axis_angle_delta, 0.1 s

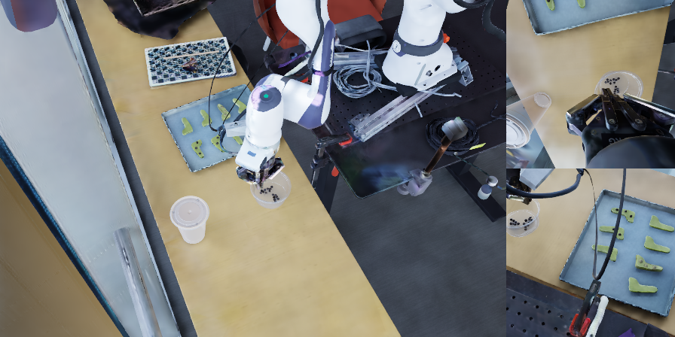R 540 155 68, 3 1 -100, -100 8 -3, 6. Camera 849 869 1241, -22 -54 -82, -93 38 0

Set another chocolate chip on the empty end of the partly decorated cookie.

position: 0.7 -9.1 2.7; rotation: -0.25 0.87 0.43 1.8; gripper: 0.0
